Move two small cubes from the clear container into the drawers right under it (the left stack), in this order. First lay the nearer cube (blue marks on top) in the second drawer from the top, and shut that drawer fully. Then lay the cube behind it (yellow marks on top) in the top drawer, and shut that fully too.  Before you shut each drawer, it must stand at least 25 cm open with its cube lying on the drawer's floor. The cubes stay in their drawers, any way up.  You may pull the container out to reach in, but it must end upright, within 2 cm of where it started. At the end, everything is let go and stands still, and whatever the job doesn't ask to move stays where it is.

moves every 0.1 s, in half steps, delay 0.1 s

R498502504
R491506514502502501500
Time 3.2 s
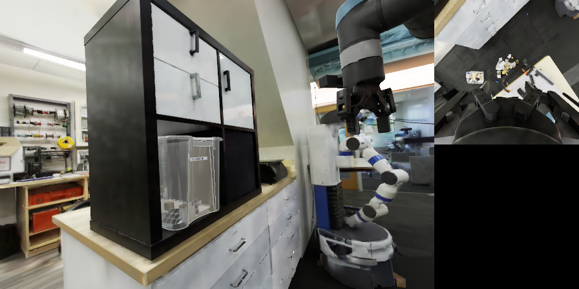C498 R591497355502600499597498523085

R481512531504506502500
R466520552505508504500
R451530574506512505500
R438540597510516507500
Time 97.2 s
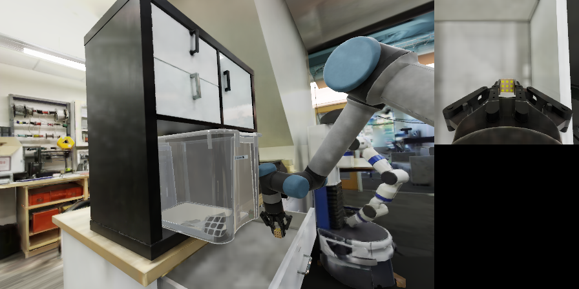C498 R565593448518596522580499440027

hold
hold
hold
hold
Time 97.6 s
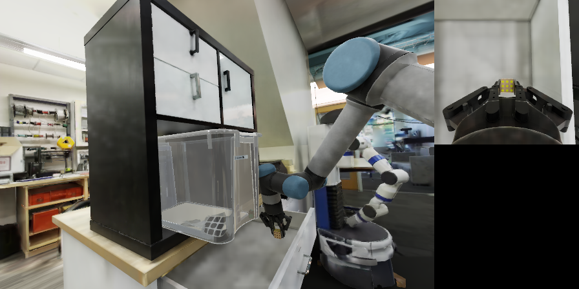C498 R564594448518596522580499440027

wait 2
R502508501
R502518501
R500528500
R500536500
R500540500
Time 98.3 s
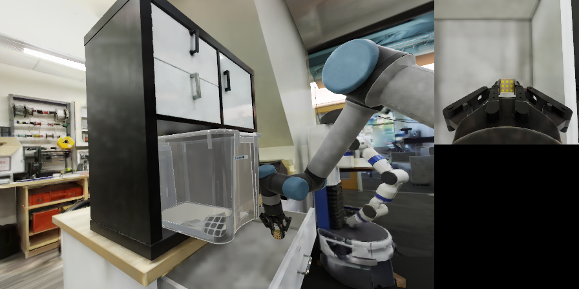C498 R564595448518596522580499440027

R502542501
R502540501
R500540500
R500532500
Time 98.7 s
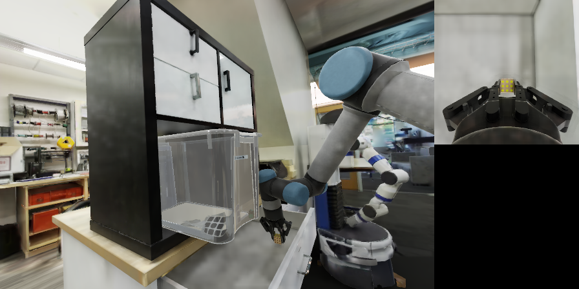C498 R564600448518596522580499440027

R501526498
R501518498
R501514498
R500512500500500500514
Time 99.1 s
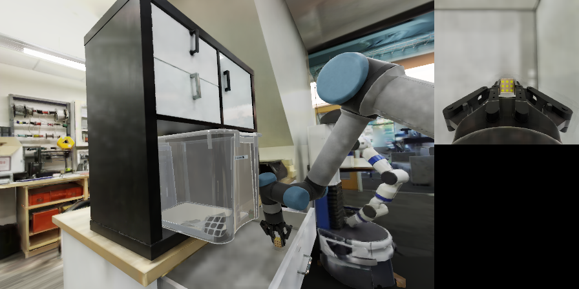C498 R564603448518596522580499440027

R500510500500500500513
R500508500500500500513
R500506500500500500513
R502504501500500500513
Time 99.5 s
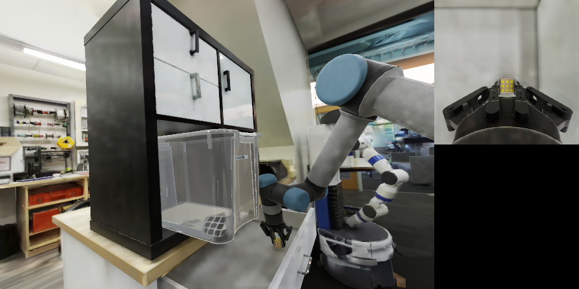C498 R564604448518596522580499440033

hold
R502490501
R500478500
R501466498
R501456498499500502500
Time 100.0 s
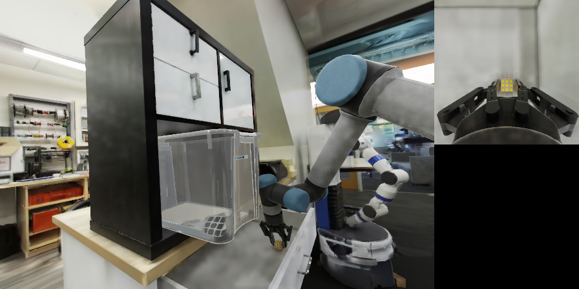C498 R564604448518596522580499440040

R503450499498498504500
R503446499499498506500
R505446498498498508500
R505446498499500511500
